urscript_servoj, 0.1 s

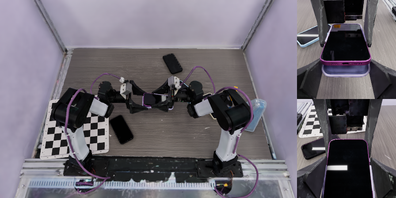R joints 23 107 38 74 -66 5, 294 -10 140, 2 100 4, 100 -2 -2, 75. L joints -19 109 37 73 71 -1, 294 31 124, -1 -100 1, -100 1 1, 75. Camera -175 -8 956, 50 3 -87, 1 -100 -2
servoj([0.4027, 1.8758, 0.6670, 1.2853, -1.1480, 0.0854]) # right
rq_move(42) # right
servoj([-0.3369, 1.9006, 0.6487, 1.2672, 1.2410, -0.0188]) # left
rq_move(41) # left

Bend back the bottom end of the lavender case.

servoj([0.4045, 1.8730, 0.6724, 1.2867, -1.1491, 0.0906]) # right
rq_move(157) # right
servoj([-0.3400, 1.9044, 0.6416, 1.2338, 1.2297, 0.0025]) # left
rq_move(158) # left
